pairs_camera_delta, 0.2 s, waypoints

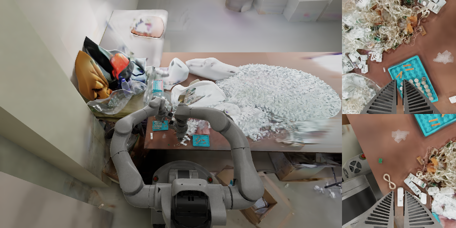R 75 199 1367, 2 57 82, 42 -75 51, 21. L -65 55 1467, 5 38 92, -40 85 -33, 13. Camera 1296, -3 -57 -82

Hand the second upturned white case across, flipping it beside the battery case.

R: position x=+3 y=+0 z=+1 rotation rx=+0.1 ry=+0.0 rz=+0.0 | L: position x=+1 y=-2 z=-2 rotation rx=-0.3 ry=+0.5 rz=-0.5 grip=-1
